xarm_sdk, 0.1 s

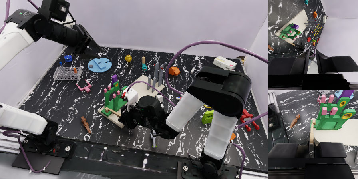R 159 49 54, 43 84 -33, 89 -46 -2, 12. L 231 139 318, 61 -50 -62, 34 -54 77, 24. Camera -351 -97 716, 71 13 -69, 18 -98 0
right.set_servo_cartesian([159.0, 49.0, 53.9, -177.1, -70.5, 60.1])
right.set_gripper_position(111)
left.set_servo_cartesian([231.0, 139.2, 318.3, 128.7, -9.2, 43.5])
left.set_gripper_position(228)

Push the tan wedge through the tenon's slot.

right.set_servo_cartesian([161.1, 48.5, 37.1, -178.6, -68.4, 62.1])
right.set_gripper_position(0)
left.set_gripper_position(216)
